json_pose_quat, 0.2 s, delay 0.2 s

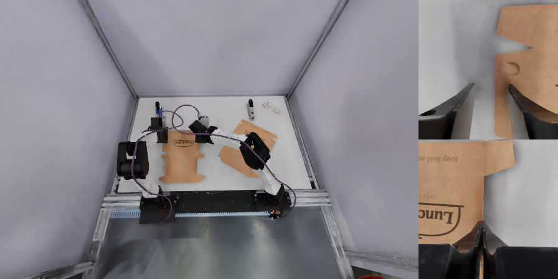R 372 84 41, 60 16 -78, 1 -98 -19, 2. L 382 329 22, 53 12 -84, 3 -99 -12, 36. Camera -140 39 951, 49 -1 -87, -3 -100 0
{"right": {"position": [0.372, 0.084, 0.041], "rotation": [0.093, -0.944, 0.023, -0.316], "gripper": 0.002}, "left": {"position": [0.382, 0.329, 0.022], "rotation": [0.064, -0.959, 0.004, -0.275], "gripper": 0.036}}

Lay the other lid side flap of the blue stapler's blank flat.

{"right": {"position": [0.373, 0.076, 0.038], "rotation": [0.269, -0.898, 0.085, -0.338], "gripper": 0.000}, "left": {"position": [0.374, 0.333, 0.014], "rotation": [0.070, -0.964, 0.003, -0.255]}}
